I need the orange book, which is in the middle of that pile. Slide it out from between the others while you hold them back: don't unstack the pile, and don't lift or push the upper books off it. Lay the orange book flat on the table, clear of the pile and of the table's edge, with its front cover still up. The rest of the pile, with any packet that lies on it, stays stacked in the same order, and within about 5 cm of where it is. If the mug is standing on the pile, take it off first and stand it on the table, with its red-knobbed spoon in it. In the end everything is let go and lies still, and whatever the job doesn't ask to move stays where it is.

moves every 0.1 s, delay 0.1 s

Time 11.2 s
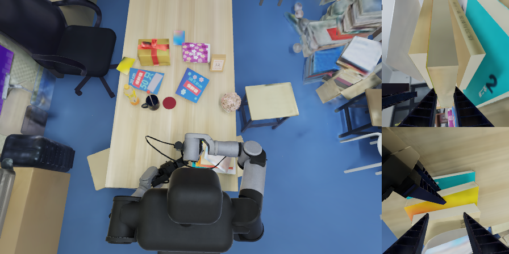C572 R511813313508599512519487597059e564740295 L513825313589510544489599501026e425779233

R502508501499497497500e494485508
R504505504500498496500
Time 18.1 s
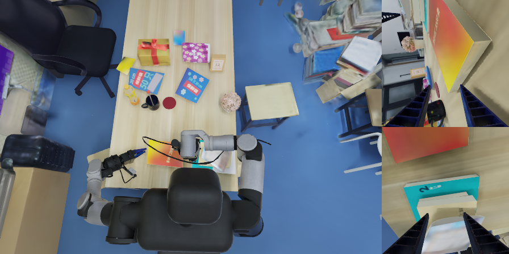C572 R508813313508599508518491598059e560728300 L432829317584536541468593484050e392760240

R493461502505507509500 L487464493
R494465501505506508500 L492463494
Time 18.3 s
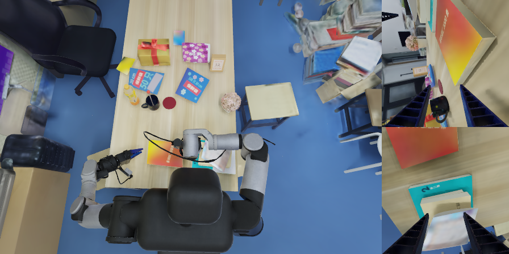C572 R507805313502599511525489596059e564724300 L429822316584536541468593483050e388756236

R497476500504504505500 L496472497
R497485500502502503500 L498483498
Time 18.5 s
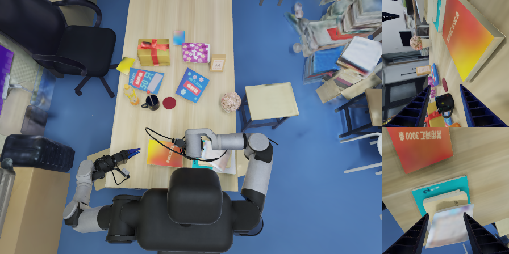C572 R506798313497599514529488595059e566721300 L428815315584536541468593484050e384751232

R500493500 L499493499
R501497501 L498498500
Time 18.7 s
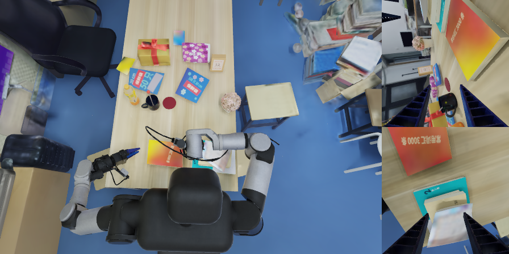C572 R505796313496599514530487594059e567720300 L428812314584536541468593484050e383749231

L498501501
L498501501
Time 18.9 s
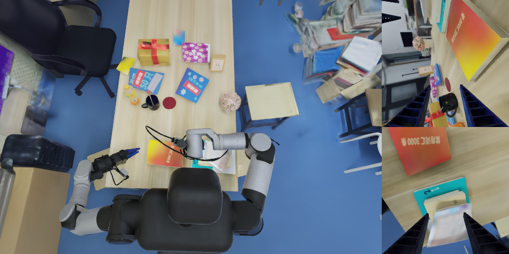C572 R505796313496599515531487594059e568720300 L428812314584536541468593484050e383749230

L498501501
L498501501
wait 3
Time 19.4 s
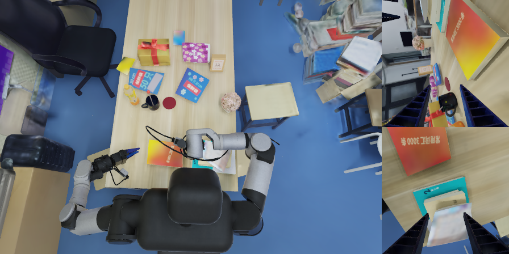C572 R505795313496599515531487594059e568720300 L427812314584536541468593484050e383749230

hold
hold
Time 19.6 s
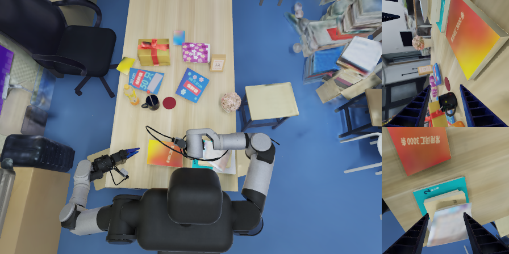C572 R505795313496599515531487594059e568720300 L427812314584536541468593484050e383749230

hold
hold
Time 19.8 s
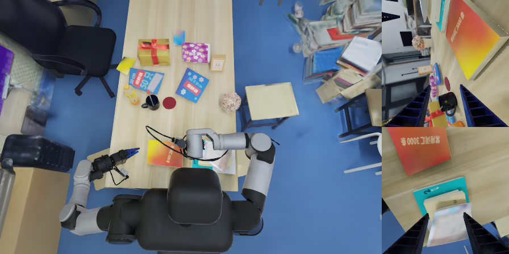C572 R505795313496599515531487594059e568720300 L427812314584536541468593484050e383749230

hold
hold
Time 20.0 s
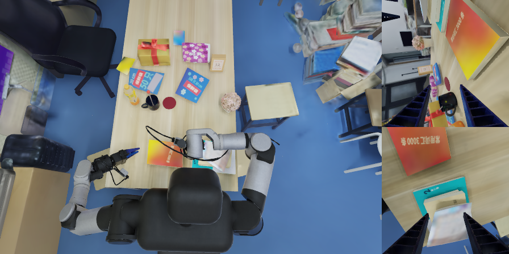C572 R505795313496599515531487594059e568720300 L427812314584536541468593484050e383749230

hold
hold
